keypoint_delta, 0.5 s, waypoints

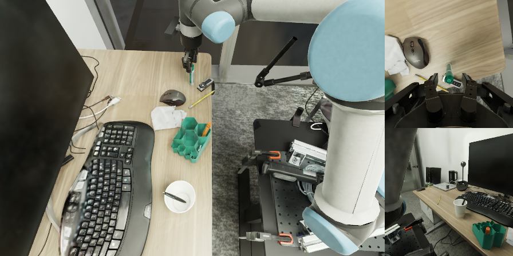R -2 608 600, 0 100 1, 34 -1 94, 50. Camera 727, 0 89 46, 100 0 0

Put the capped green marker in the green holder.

R500522499516500538487501460
